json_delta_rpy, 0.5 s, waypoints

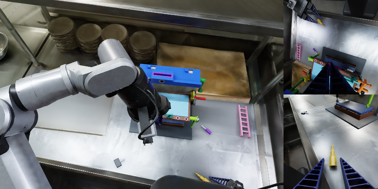R 237 -182 24, 43 79 -44, 88 -48 0, 39. L 347 43 254, -12 -44 -89, -25 88 -40, 4. Camera 95 54 851, 50 10 -86, 19 -98 0

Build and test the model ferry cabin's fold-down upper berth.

{"right": {"position": {"x": 3.2, "y": 2.6, "z": -8.2}, "rotation": {"roll": -0.1, "pitch": 0.0, "yaw": -0.2}, "grip": 0.39}, "left": {"position": {"x": 0.0, "y": 0.1, "z": 0.0}, "grip": 0.00}}
